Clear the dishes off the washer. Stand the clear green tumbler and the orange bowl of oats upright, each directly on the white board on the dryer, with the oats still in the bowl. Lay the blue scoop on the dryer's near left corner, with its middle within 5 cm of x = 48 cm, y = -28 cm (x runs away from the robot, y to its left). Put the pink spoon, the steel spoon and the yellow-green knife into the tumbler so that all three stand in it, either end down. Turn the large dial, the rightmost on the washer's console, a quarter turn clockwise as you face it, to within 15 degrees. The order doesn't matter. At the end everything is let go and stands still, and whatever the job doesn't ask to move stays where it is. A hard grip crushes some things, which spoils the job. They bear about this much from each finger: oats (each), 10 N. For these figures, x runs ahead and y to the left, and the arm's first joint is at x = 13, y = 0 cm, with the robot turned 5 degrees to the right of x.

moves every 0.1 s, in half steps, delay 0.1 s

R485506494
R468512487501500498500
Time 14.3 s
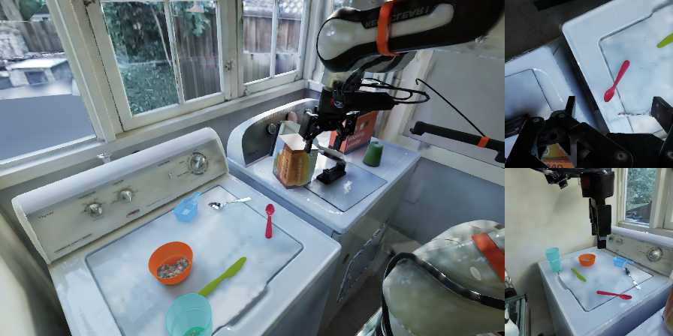C534 R548589400490599497407490466088e597512290

R428526475502498494494
R392538463502498492494
R356552449503498490490
R337560442503498488495
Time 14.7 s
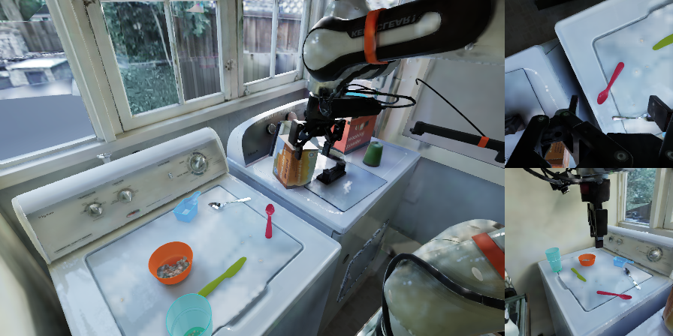C534 R535593396494600498407494463082e595511292

R330566440504498486490
R328566440502500484495
R327566442502500484490
R326564445502498484495
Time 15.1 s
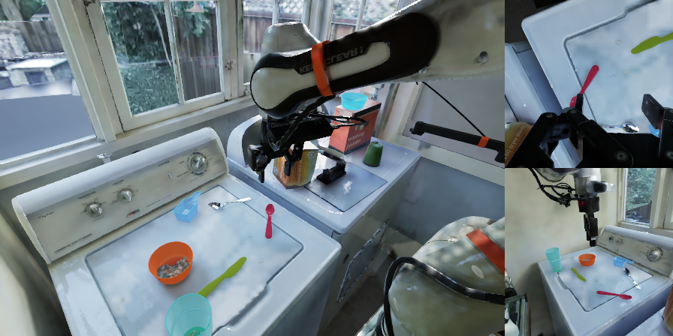C534 R511603385502600502408502460071e587509298

R323560449503498482490
R320560452503498480494
R319560456503498480490
R314562459503498480494
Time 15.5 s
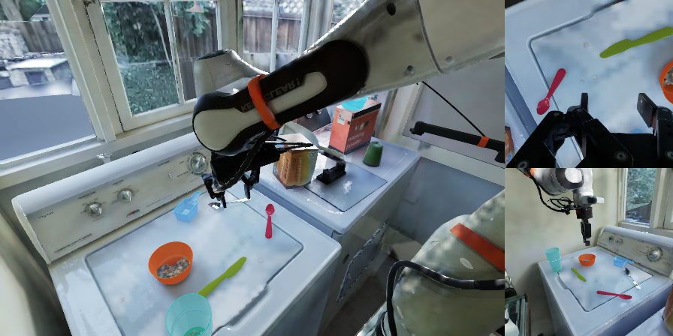C534 R486612375511599504410511458060e574508309

R312564458501498480491
R312564458501498480495
R313564456502498478491
R313564454502500478495
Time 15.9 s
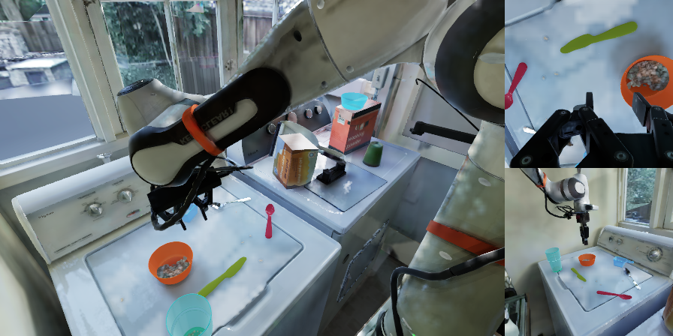C534 R460622366518598508413520455050e554514324

R326568460501500480491
R340570464501502482495
R378574478500504485494
R409574490501504490500
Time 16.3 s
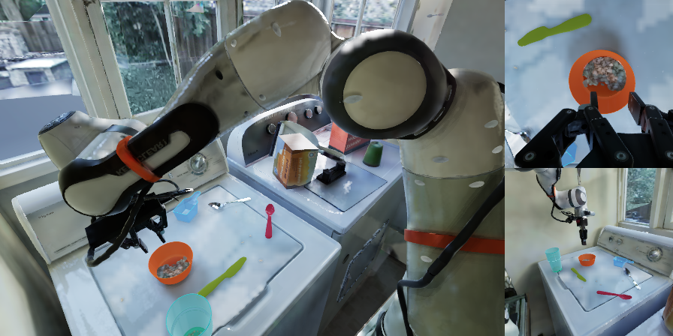C534 R438633357525596509416526453041e535526335

R447560505502504492500
R476542514502504492500
R490516514503504495500
R496498514503504497500
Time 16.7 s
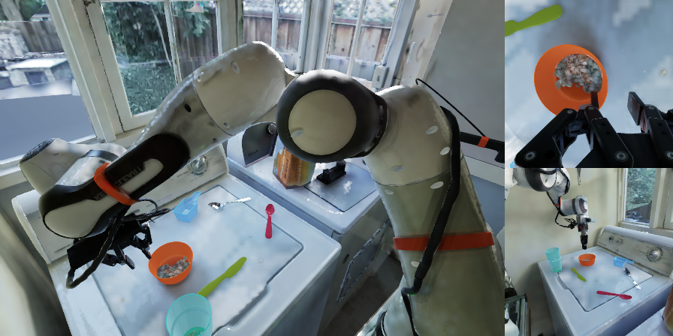C534 R432643357527596507416527453040e525534338

R497488510505504497500
R500486508505504497500
R500488508505504497500
R502488507505502495500
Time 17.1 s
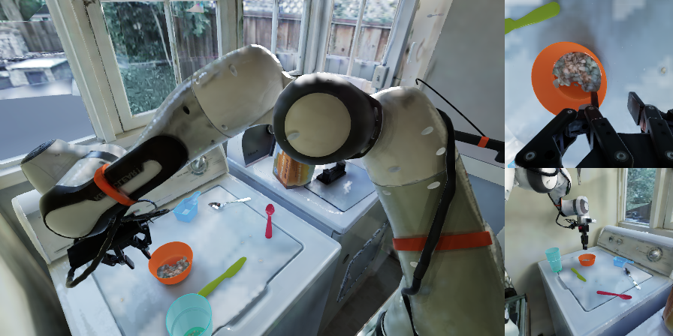C534 R431642357527596507416527453040e525535338

R502490507505502497500
R501494504
hold
hold
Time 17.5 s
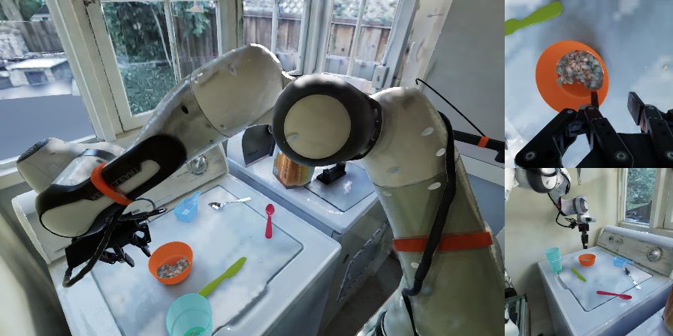C534 R431641358528596509416529455040e525535338

hold
hold
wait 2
R503514497506500502500
R507528496514500504500
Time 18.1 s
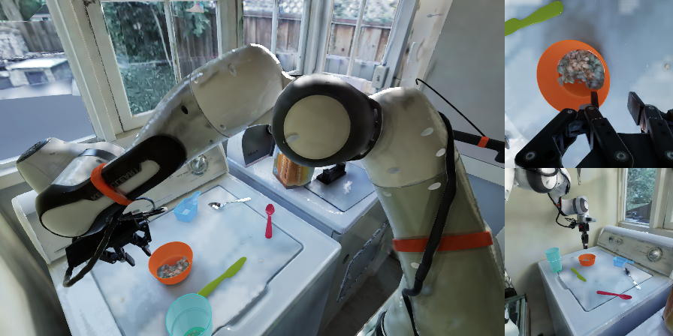C534 R431641358528595509416529455040e524535337

R515558498513500506500
R523582498511498507500
R526580503505498505500
R523568506
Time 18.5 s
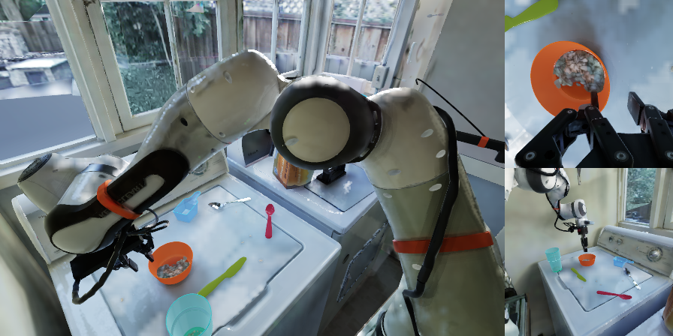C534 R433650358528595515415532457040e524536337

R515544504501500504483
R508526502501500504483
R502514499501500504473
R501508496501500504483
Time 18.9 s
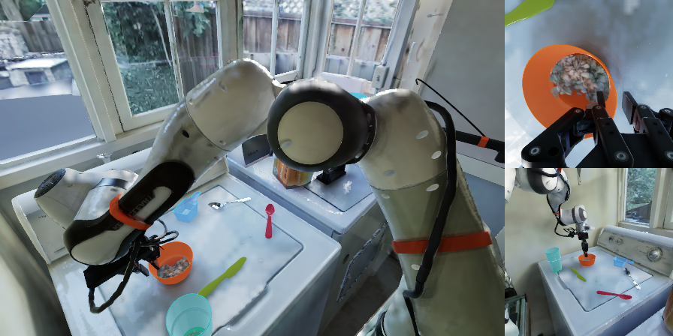C534 R435655359528595516415532457023e523537337

R501508496499498504480
R501508496499498504487
R501508496499498504491
R503506497
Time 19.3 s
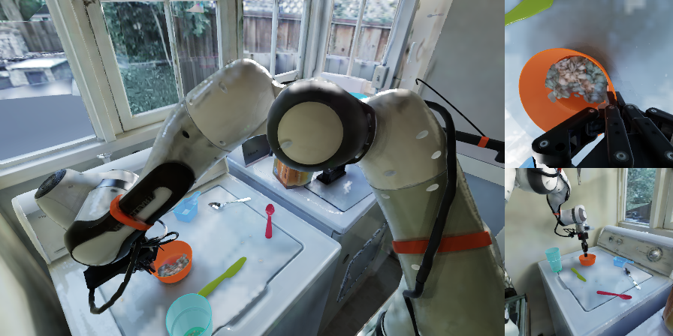C534 R435655359528595516415532457004e523536337

R503506497
R503506497
R503506497
R503506497
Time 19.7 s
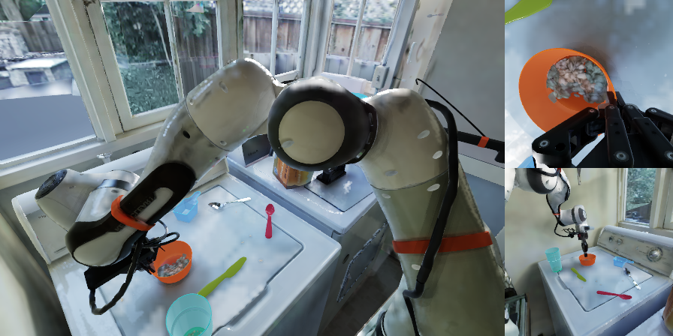C534 R435655359527595516415531457004e524536337

R503506497
R503506497
R503492497
R503478497
R503446497
R505416497
R505408497
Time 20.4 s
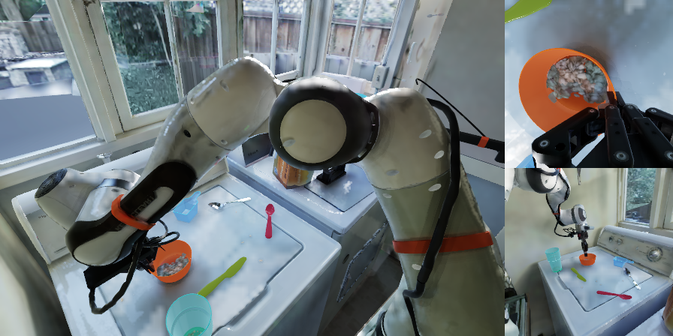C534 R434653360526595517415530457004e524535337

R510412492
R513436489495500497497
R513460489493500496497
R513478489493498496497
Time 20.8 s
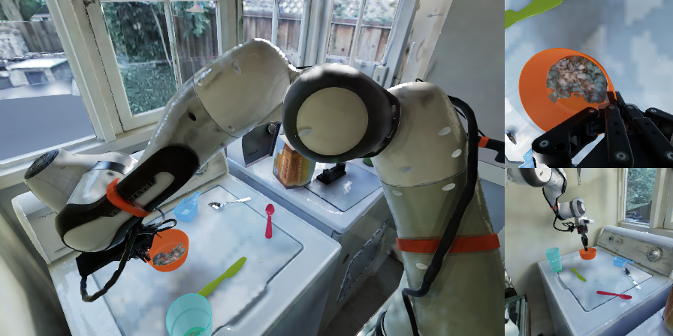C534 R434643360524595518414529458004e527531335

R513486489493498494497
R513486489493498494497
R513486489493498494497
R508486492495500497497
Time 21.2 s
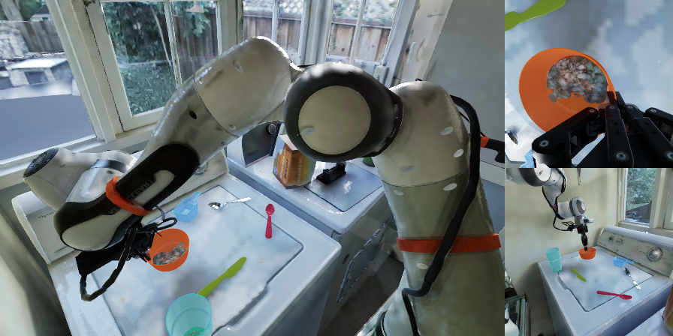C534 R435643359525595517415530457003e528531335

R503486495
R501490498
R500494500
hold
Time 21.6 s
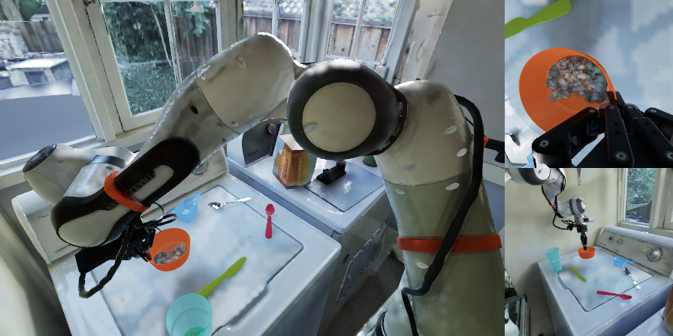C534 R436641359526595516415530457003e528530335

hold
R498504501
R498504501
R498502499
R498502499
R498502499
R498502499
R498502499
R498502499
R498502499
R498502499
R498502499
R498502499
R498502499
R513502506
R528502510
R569502527
R608502539
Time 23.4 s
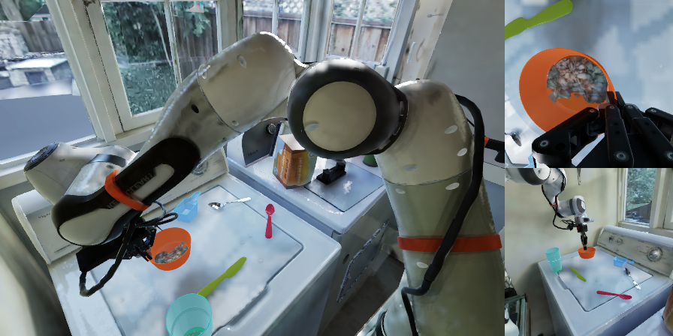C534 R437642360527595515415531458003e531529335

R642496557
R665490565
R677486572
R683486574501496504497
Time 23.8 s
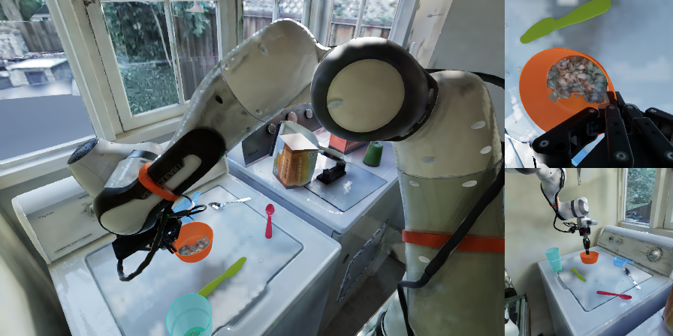C534 R452643368528595514415531458003e538524335

R683486574501496504497
R679488573501496504497
R675488572503496505497
R671490572502496507497
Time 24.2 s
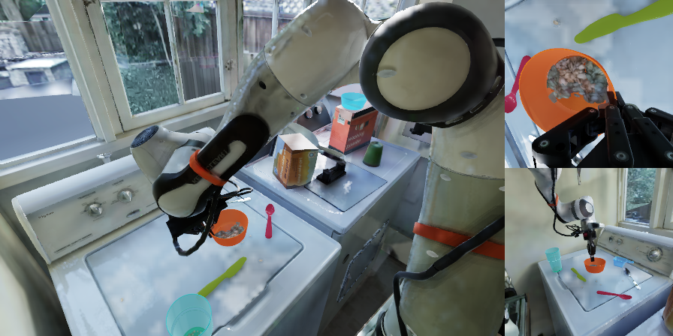C534 R479642383529595513415531457003e552515332

R669490572502496507497
R667492573502496507497
R662492574502496507497
R660492574503496505497
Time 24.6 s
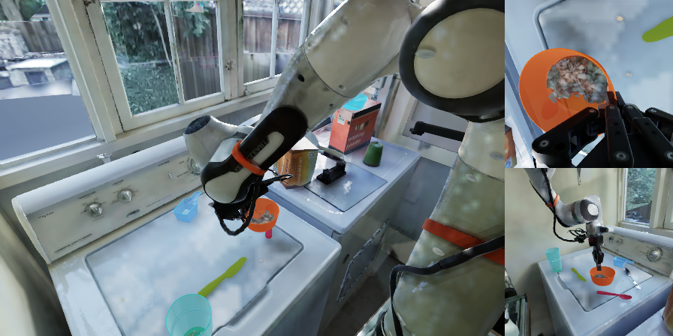C534 R502642396528595512415530458003e562511328

R657492577503496505497
R657492579503494503497
R654492580505494503497
R654492580505494503497
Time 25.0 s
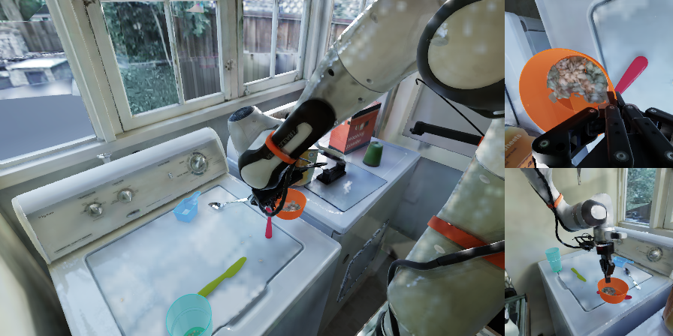C534 R525642409527596511414529458003e569510327

R651494579505494503497
R651494579503492503497
R648494581504492501497
R646496582504492501497
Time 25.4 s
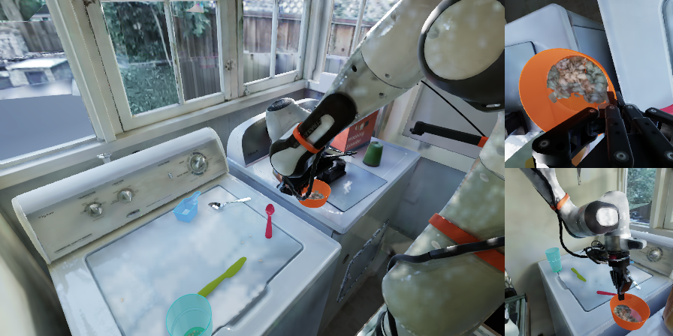C534 R548642422526596511414528458003e573509329

R643498586504494501497
R639500593504494501497
R639504601504494499497
R638506605502494499497
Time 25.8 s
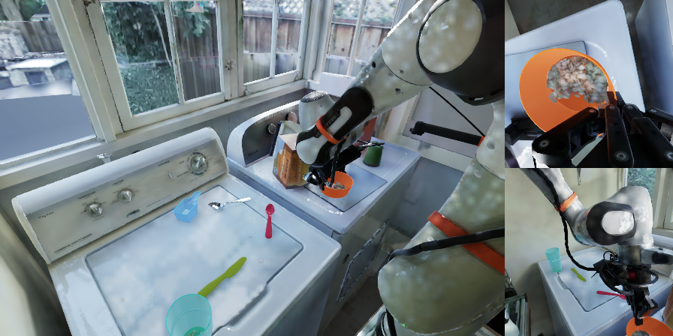C534 R570641434525596512414528458003e576510333

R634508610502494499497
R629508615
R614520617
R603534618
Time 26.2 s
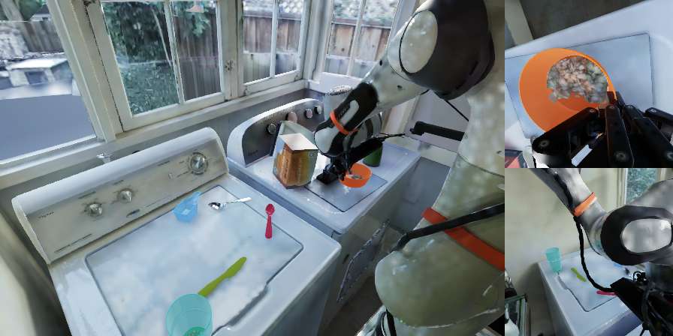C534 R590641448525596512414528457003e577514342

R572558596
R549576573
R525570546
R511556530
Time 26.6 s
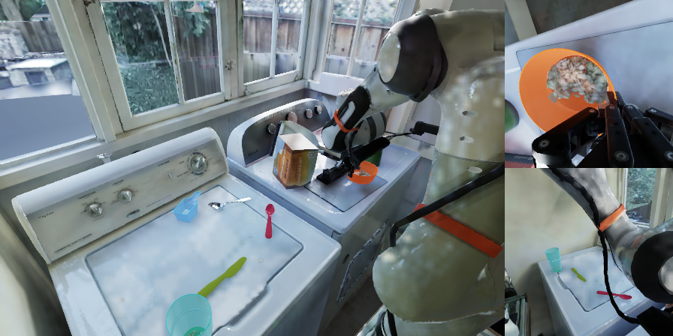C534 R599650459526596511414528457003e577519354

R505534520
R504518516
R505510512
R504510507
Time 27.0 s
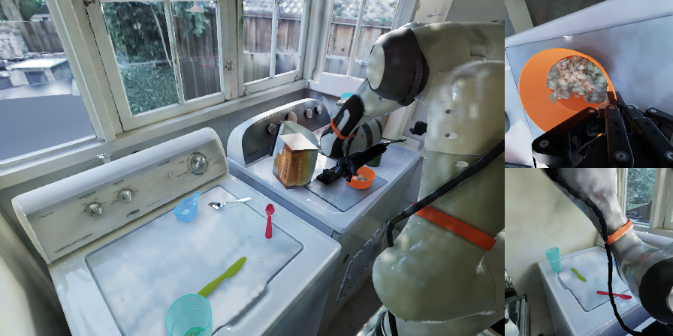C534 R599654460526596511415528456004e576522358

R504512507
R505514505
R505514505
R505514505
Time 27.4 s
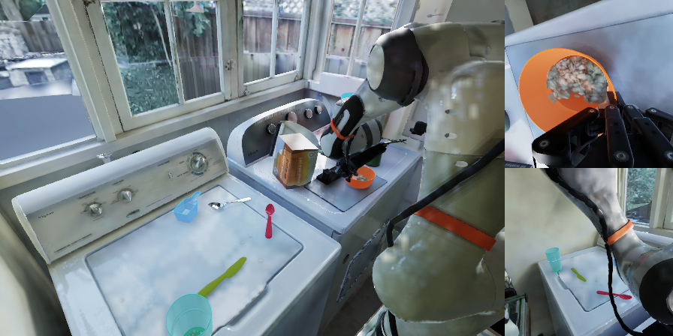C534 R599654461526596512415528456004e576522359

R505514503
R505514503
R506514502
R504514499
R503512497
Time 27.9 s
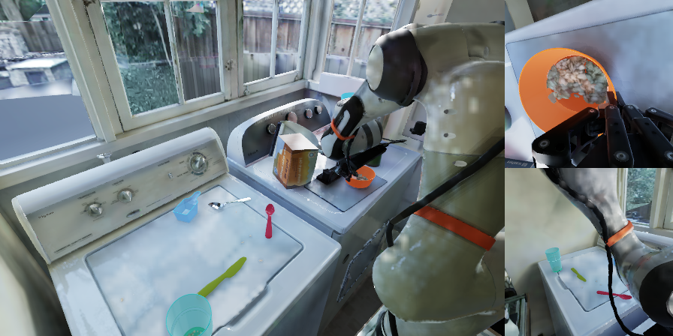C534 R599654462525596514415529457004e576522359

R502512494
R502512494
R502512494498498501536
R502512494498498501536
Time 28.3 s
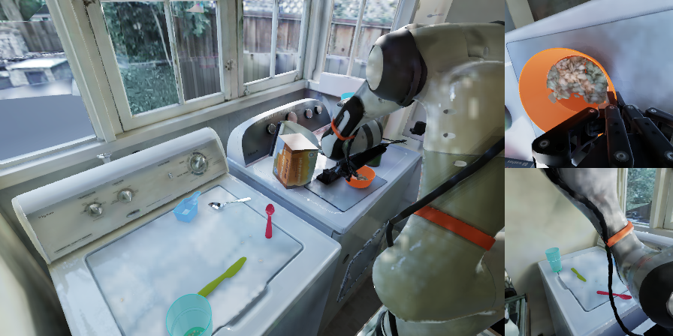C534 R600654462525596514415529456005e576523360

R502510494498500501535
R501502498500500500524
R494474498502500501515
R490452497502500501505
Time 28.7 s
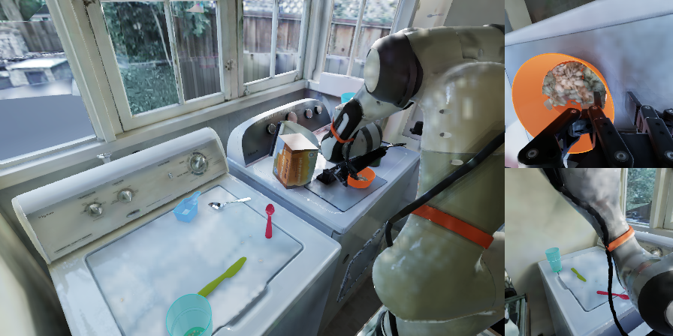C534 R600657461525596512415528456040e576523360

R468414479
R449382458
R412386410497500503500
R387402366495500505500
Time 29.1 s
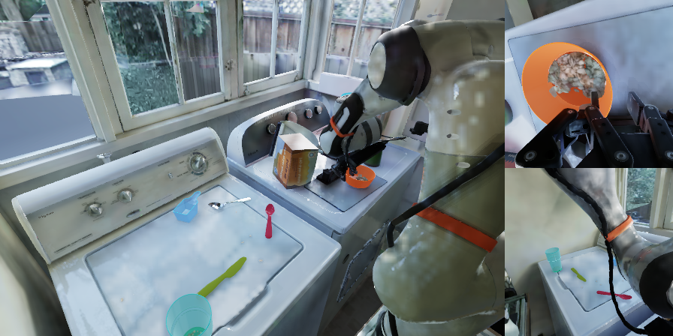C534 R595647461524596514415528455040e576519353

R371426333495502505500
R367442316495502505500
R370448312497502505500
R376450312497504505500
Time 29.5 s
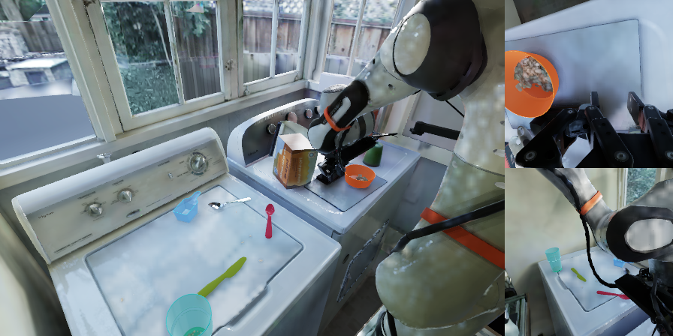C534 R574640441520597511414523454040e577512336

R382448315497504505500
R385448318497504505500
R382450320497504505500
R382452322498504508500
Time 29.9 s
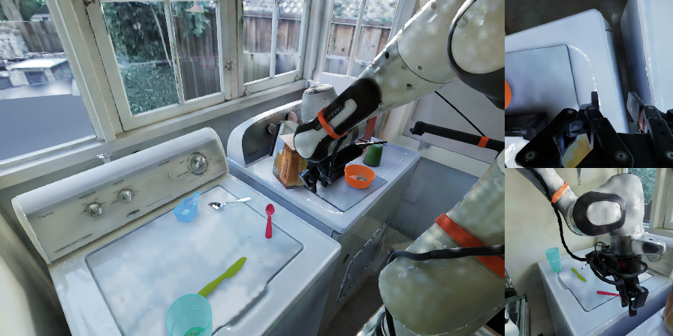C534 R554634418516598509414519453040e580508319

R383452324498506508500
R387454327498506508500
R391454328496506507500
R391456332496506507500
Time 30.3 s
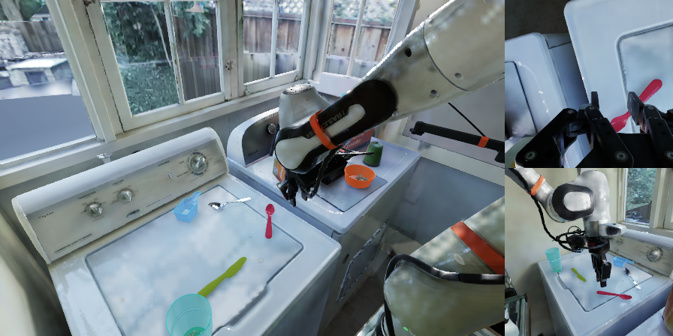C534 R533629395511599507413513452040e585508304

R393458335498506508500
R394458337498506508500
R394460339498506506500
R395460342497506505500
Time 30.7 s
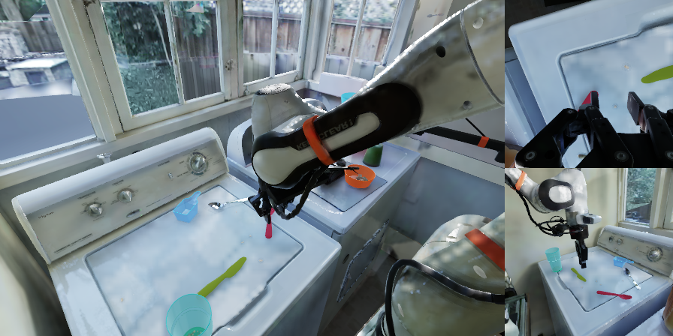C534 R512624372505600504413507452040e590509296

R395462344497506505500
R391460349497506505500
R389458350497506503500
R386458352495506503500
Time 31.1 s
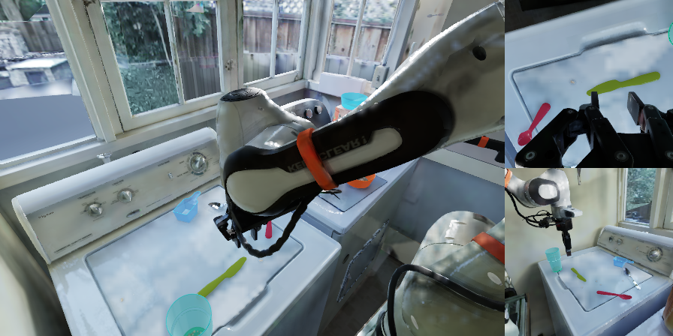C534 R494619349500600503412501452040e592510294

R384460353495506503500
R381464355494506500500
R387476364494506498500
R391486372492506498500
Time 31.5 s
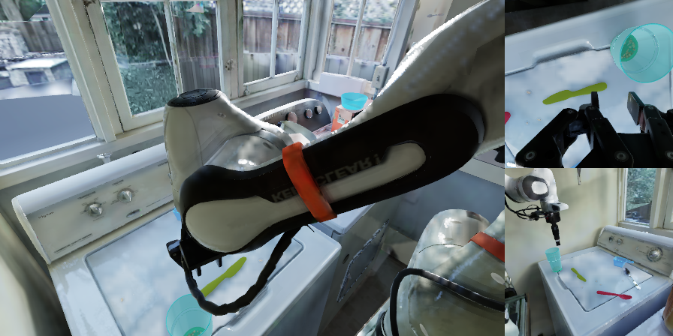C534 R476614328495600503413497451040e588510295

R411510398493506496500
R428528419495508497500
R453538452497508497500
R473538476499506496500
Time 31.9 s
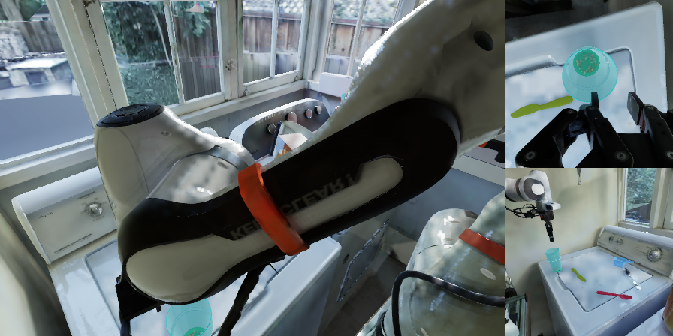C534 R464616313495600499412495452040e580508299

R489526495501504496500
R497510505505504497500
R498500506507504498500
R500494506507504498500
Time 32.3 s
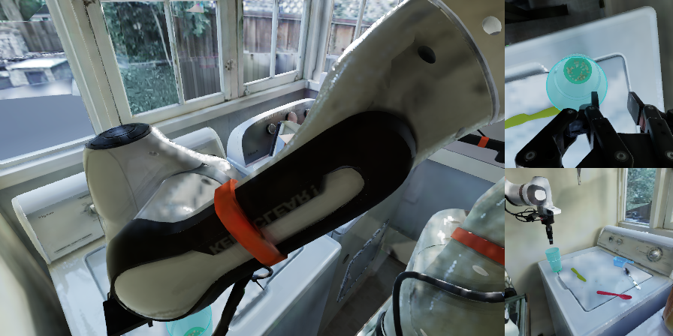C534 R462620312495600497412495452040e575508302

R502494507507504498500
R503496505507504498500
R505496503505504497500
R506498502
